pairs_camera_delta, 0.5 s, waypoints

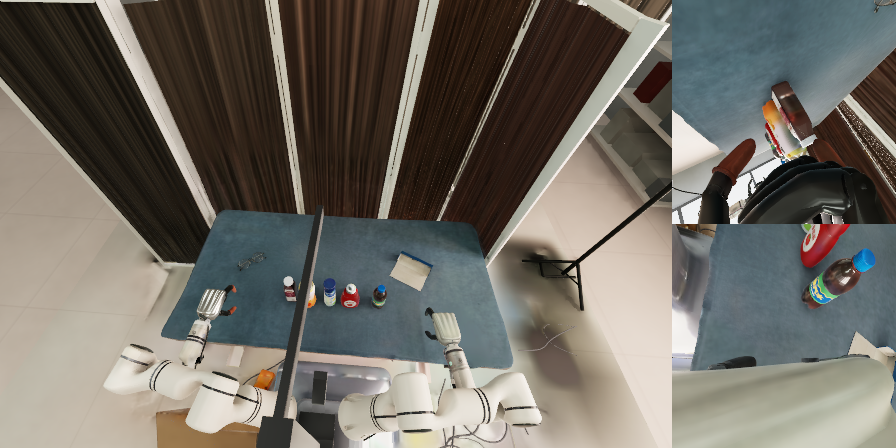R 342 373 1108, -47 20 86, 4 -97 25, 53, tips -4 96 122, -14 138 139, -22 88 97, -31 92 71, -55 89 70. L -403 297 1163, 73 8 67, -7 -98 19, 53, tips 25 85 127, 43 134 145, 43 80 90, 57 86 78, 70 89 63. Camera 1264, 0 -62 -78

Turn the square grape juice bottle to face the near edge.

R: position x=+0 y=+0 z=+0 rotation rx=-0.1 ry=+0.0 rz=+0.0 grip=+5 thumb thumb_x=+0 thumb_y=+0 thumb_z=-1 index index_x=+0 index_y=-1 index_z=+0 | L: position x=-2 y=+2 z=-1 rotation rx=-0.1 ry=-0.1 rz=-1.3 grip=+7 thumb thumb_x=+0 thumb_y=+0 thumb_z=+0 index index_x=+0 index_y=+0 index_z=+0
